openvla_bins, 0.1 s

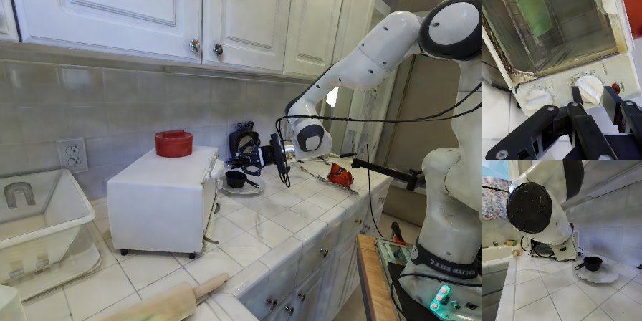R -27 10 849, -97 22 7, -22 -97 8, 29. Camera 435, 6 -95 -31

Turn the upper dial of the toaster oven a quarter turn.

127 129 129 163 122 126 83
